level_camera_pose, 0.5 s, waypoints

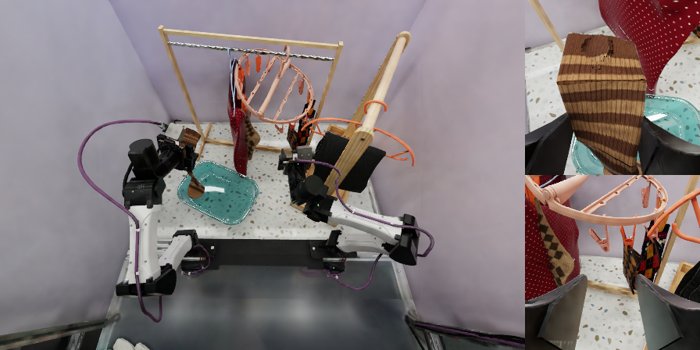R 105 594 438, -8 -15 98, 100 -3 8, 52. L -263 604 439, 28 34 90, 94 8 -33, 63. Camera 973, 1 87 49, 100 -1 0
R526649359492485598600497508052 L434651360528534590594508467063

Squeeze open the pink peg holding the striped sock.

R526649359492485598600497508051 L416654365513546588599500485022
